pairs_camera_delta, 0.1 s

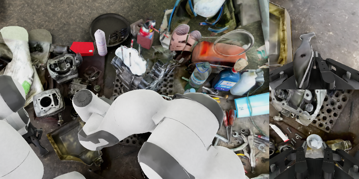R -186 160 1049, -2 40 92, 33 87 -37, 37. L -503 279 1125, 20 75 63, -90 40 -18, 1. Camera 1182, 2 -40 -92

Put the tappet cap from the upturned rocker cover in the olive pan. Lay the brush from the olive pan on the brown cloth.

R: position x=-35 y=+10 z=+1 rotation rx=+0.1 ry=-0.6 rz=-1.3 grip=-37 | L: position x=-13 y=-13 z=+5 rotation rx=+2.5 ry=-0.4 rz=+0.3 grip=-1
